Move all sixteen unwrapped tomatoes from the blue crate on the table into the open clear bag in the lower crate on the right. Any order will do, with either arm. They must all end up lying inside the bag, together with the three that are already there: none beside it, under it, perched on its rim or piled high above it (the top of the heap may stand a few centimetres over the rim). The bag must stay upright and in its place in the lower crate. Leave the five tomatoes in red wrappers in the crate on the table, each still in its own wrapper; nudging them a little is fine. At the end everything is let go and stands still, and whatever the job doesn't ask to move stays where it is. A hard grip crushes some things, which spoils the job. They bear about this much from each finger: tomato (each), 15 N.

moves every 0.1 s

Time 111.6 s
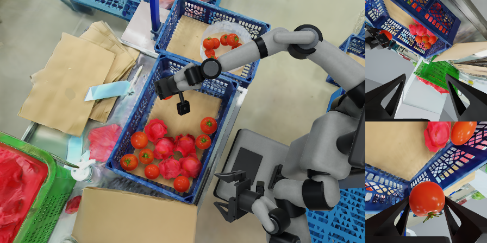C576 R484757344456589515418467454067e593693358 L527724252428563530499543410089e602752186

hold
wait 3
R506495508
R512490515499501500500
R525484532498504500500
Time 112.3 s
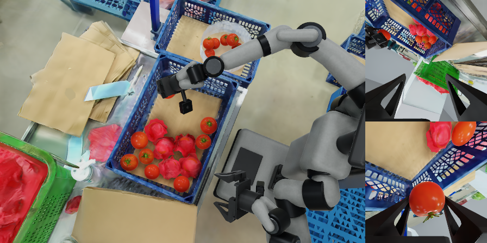C576 R488754346457589514417467455067e596691359 L527724252428563530499543410089e602752186

R534480546498507499500
R542482558498510498500
R545485560497512498500
R547496561496515498500
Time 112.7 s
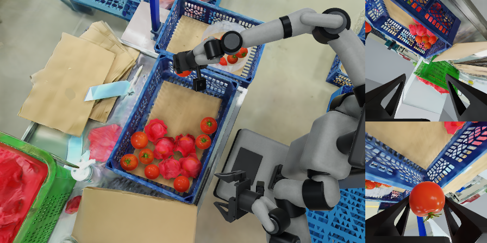C576 R504749367462591516411468468067e611685366 L527724252428563530499543410089e602752186

R547504561495517497500
R545517558494520497500
R543525557494521498500
R539536552493522498500
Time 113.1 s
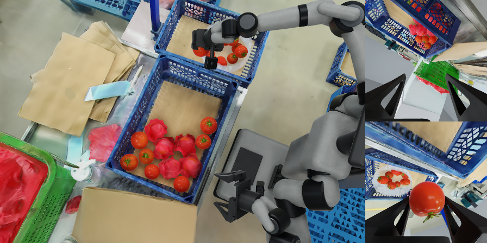C576 R521755389470594519405470496067e623685372 L527724252428563530499543410089e602752186

R537543550492523499500
R536547548492524499500
R536547549492525500500
R535548550492526500500
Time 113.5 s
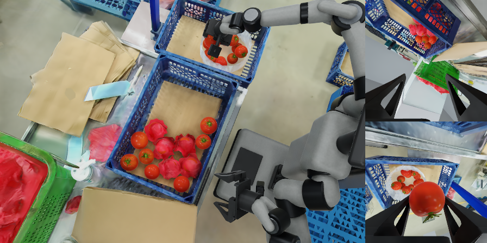C576 R535773407477596516409473531067e626692376 L527724252428563530499543410089e602752186

R535550548491526500500
R534554544491525501500
R531554541492524502500
R526561534492522502500
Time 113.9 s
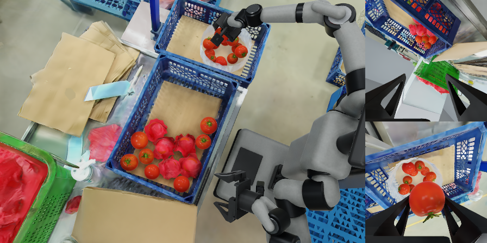C576 R547794425481598512425478563067e625702381 L527724252428563530499543410089e602752186

R522566529492521502500
R516568518493517501500
R507566506494513501500
R501557500495509502500
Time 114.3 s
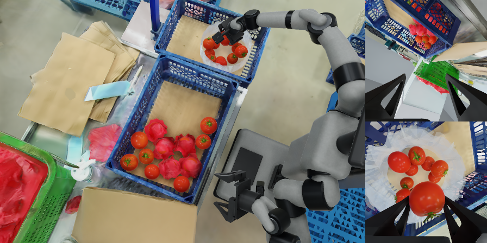C576 R554819433483598508443484580067e619717383 L527724252428563530499543410089e602752186

R497548498496507502500
R499540500498505502500
R499535499498503501500
R498530498499502501500
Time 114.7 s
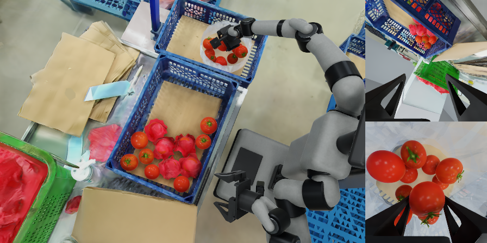C576 R554833433482598506449486585067e614729382 L527724252428563530499543410089e602752186

R498527498
R497522498
R498518498
R498510499
